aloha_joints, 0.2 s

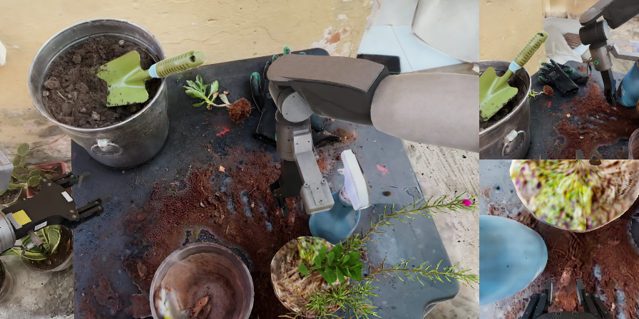R joints 84 18 -127 -56 15 -55 65, 385 -136 38, -41 3 -91, 9 100 0, 32. L joints -15 67 28 -96 -46 11 -48, 454 206 204, 41 -78 -48, -89 -46 0, 48. Camera 123 54 860, 43 -13 -89, -28 -96 0
[-0.269, 1.168, 0.487, -1.683, -0.810, 0.197, -0.831, 0.68, 1.469, 0.309, -2.216, -0.979, 0.257, -0.961, 1.135, 0.45]

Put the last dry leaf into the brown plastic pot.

[-0.269, 1.168, 0.487, -1.683, -0.810, 0.197, -0.831, 0.68, 1.468, 0.308, -2.211, -0.974, 0.259, -0.967, 1.133, 0.45]
